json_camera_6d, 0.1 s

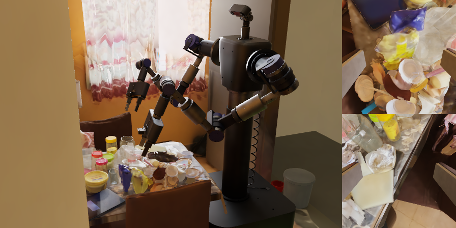R -239 -30 2126, -28 93 -23, -72 -5 69, 81. L -127 159 1615, -38 86 34, -19 -43 88, 78. Camera 932, 0 -94 -34
{"right": {"position": [-0.239, -0.030, 2.126], "rotation": [-0.631, -0.362, -0.686, -0.722, -0.047, 0.690], "gripper": 0.081}, "left": {"position": [-0.127, 0.159, 1.615], "rotation": [-0.905, -0.270, -0.328, -0.191, -0.433, 0.881], "gripper": 0.078}}

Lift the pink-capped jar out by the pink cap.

{"right": {"position": [-0.229, -0.020, 2.071], "rotation": [-0.514, -0.491, -0.704, -0.806, -0.004, 0.591], "gripper": 0.080}, "left": {"position": [-0.186, 0.155, 1.655], "rotation": [-0.894, -0.404, -0.195, -0.009, -0.420, 0.908], "gripper": 0.077}}
